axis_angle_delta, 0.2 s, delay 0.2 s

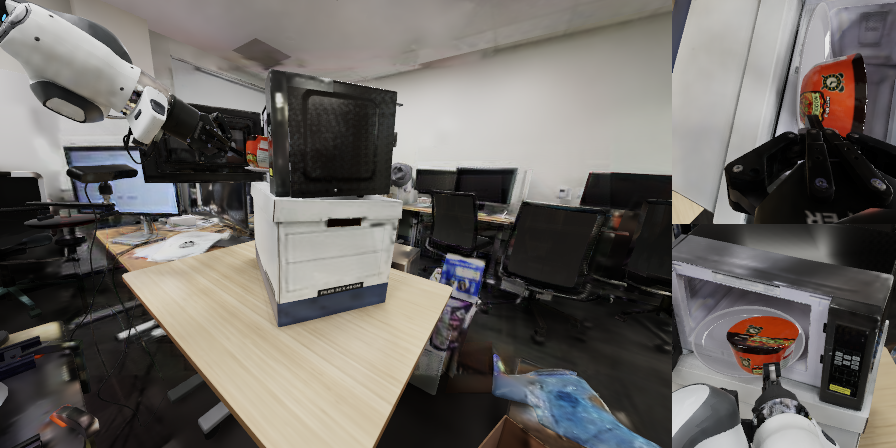R 479 -37 414, 90 -4 -42, 42 -2 91, 0. Camera 127 -601 388, 80 55 -24, 58 -82 5

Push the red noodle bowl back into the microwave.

position: 6.1 -0.2 -0.5; rotation: 0.09 0.93 0.37 2.0
